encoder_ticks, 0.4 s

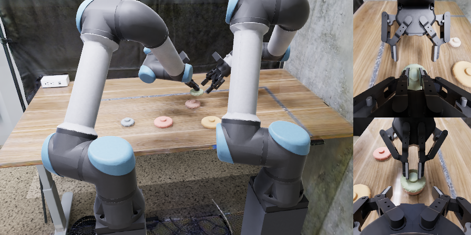R joints -199 -59 97 -110 -48 -116, 630 -154 94, 0 71 -70, 100 0 -1, 85. L joints -208 -51 94 -158 -128 53, 633 -107 104, 0 -70 -71, -100 0 1, 20. Camera -651 167 713, 85 -12 -51, -15 -99 -1
-220,1377,3155,798,1502,725,85,-317,1471,3117,253,586,2654,20

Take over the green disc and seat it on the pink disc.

-216,1381,3154,791,1504,728,85,-317,1471,3117,253,586,2654,0
